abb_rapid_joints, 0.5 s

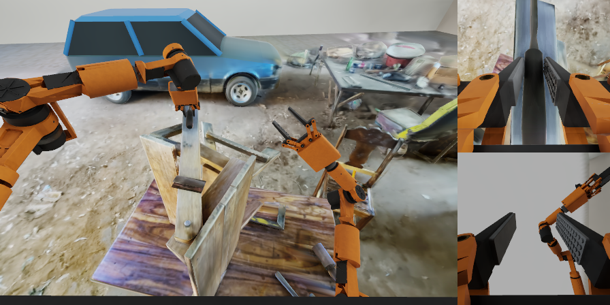R joints 122 -99 -64 -71 103 79 20, 556 -158 756, 41 72 56, 0 62 -79, 51. L joints -15 90 13 -55 -79 72 -66, 751 159 656, 56 8 -82, 14 -99 0, 24. Torso joints 240. Base. Camera 53 1 1061, 75 0 -66, 0 -100 0
T_ROB_R: MoveAbsJ [122.5,-98.6,-63.7,-71.1,102.7,79.0,19.9], vmax, fine, tool0;
T_ROB_R: g_MoveTo 50.7;
T_ROB_L: MoveAbsJ [-15.0,89.7,13.5,-54.8,-78.6,71.9,-65.9], vmax, fine, tool0;
T_ROB_L: g_MoveTo 24.4;
Set_torso [240.0];
Set_base [0.0,0.0,0.0];

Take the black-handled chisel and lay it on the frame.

T_ROB_R: g_MoveTo 52.2;
T_ROB_L: MoveAbsJ [-14.8,89.7,13.6,-55.0,-78.3,71.8,-66.1], vmax, fine, tool0;
T_ROB_L: g_MoveTo 51.8;
